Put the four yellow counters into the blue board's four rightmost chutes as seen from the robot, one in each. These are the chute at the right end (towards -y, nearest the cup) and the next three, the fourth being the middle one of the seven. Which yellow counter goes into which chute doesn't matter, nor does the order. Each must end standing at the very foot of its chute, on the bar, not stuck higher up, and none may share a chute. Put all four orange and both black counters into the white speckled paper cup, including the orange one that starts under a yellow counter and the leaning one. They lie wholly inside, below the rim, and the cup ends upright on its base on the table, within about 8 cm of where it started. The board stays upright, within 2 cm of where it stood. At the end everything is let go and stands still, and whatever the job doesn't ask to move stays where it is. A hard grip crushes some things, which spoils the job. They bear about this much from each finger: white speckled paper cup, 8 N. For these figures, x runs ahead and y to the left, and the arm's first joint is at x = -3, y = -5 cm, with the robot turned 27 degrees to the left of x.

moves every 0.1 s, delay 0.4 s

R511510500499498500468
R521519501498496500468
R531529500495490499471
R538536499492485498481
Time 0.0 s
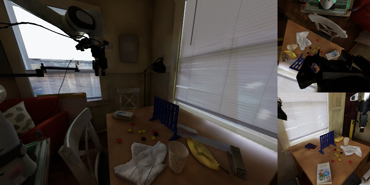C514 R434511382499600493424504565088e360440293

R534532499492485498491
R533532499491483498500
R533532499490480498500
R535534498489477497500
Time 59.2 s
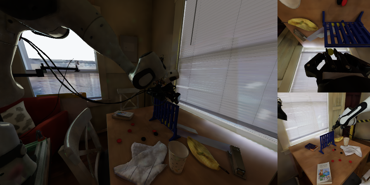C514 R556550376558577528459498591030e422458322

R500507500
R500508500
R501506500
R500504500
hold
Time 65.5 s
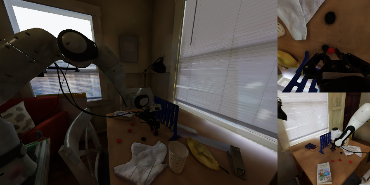C514 R526615386522597492447519583044e429482347

R499495499500500500470
R500484497500500500470
R500473495
R503459482501500502490
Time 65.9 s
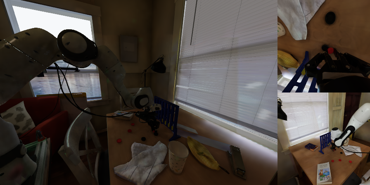C514 R526615386522597491447519583030e429482347

R505446470502500504490
R506442457503499506490
R505442449505499507490
R502447448506499508490
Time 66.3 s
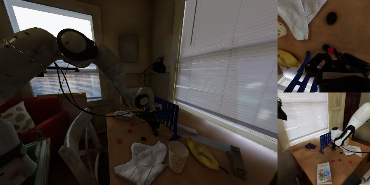C514 R527613385522597491448520583030e429481346

R500452450507498509490
R498459457507498508490
R498464464507498507490
R498469471507498506490
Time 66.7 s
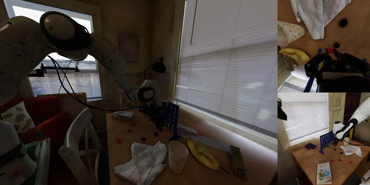C514 R533597368517598489448518584031e429472337

R499472473507498506490
R501472472507498506490
R503473473507498505490
R507475471507498505490
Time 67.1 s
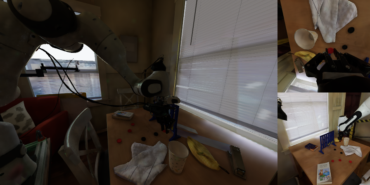C514 R536588352510599492448513584031e428467328

R508477469507498505490
R509480471507497505490
R509493476506497503490
R509504483506498502490
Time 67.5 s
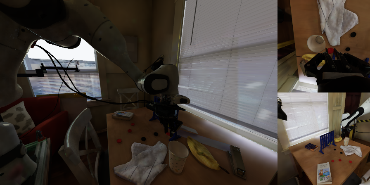C514 R537583342505600493448508585031e428465323

R508512490506498502490
R508515495506498502490
R509510501505498501490
R509508505505498500490
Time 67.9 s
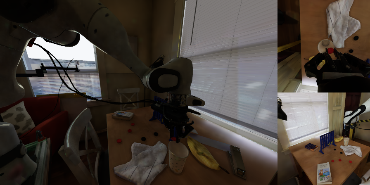C514 R539580328501600495448504585031e430465318

R508506509505498499490
R507506511505498499490
R508505510505498498490
R509505510505498498490
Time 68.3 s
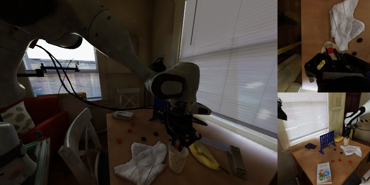C514 R539586324498600496448503585031e432467317

R510505509505498497490
R510506510505498497490
R510504510505498497490
R510501510505498497490
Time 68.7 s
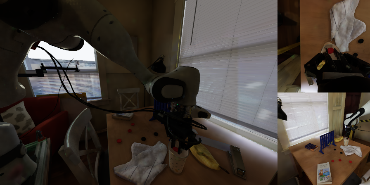C514 R538588324497600496447502585031e433469317

R510498509506498497490
R510496509506498497490
R510495509505498497490
R508496507504499497490
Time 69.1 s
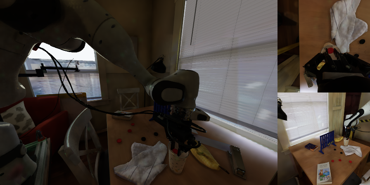C514 R538591324496600495447502585031e434470317

R505498505503499498490
R502499503
hold
hold
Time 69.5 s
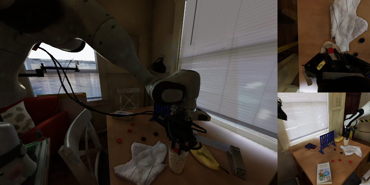C514 R540590326498600499446500584031e435470316

hold
hold
R499500500499500500516
R499500499499500500516
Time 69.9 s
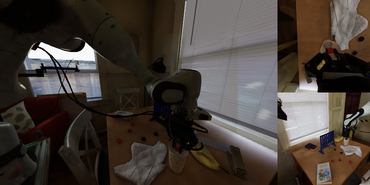C514 R541590327499600501446499584031e435470316

R499500499499500500516
R499500499499500500508
R499491499
R499482499
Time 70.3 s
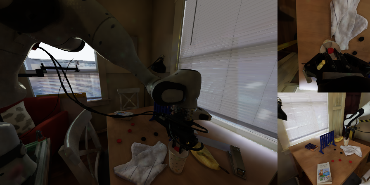C514 R541590327499600501446499584038e435470316

R497466502
R493452504
R481453514
R471459522
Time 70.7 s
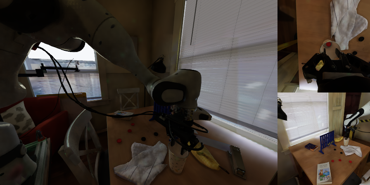C514 R541589327500600501446499584046e434469316

R465470526498500503500
R458485528498500503500
R455495528498499503500
R455500527497500502500
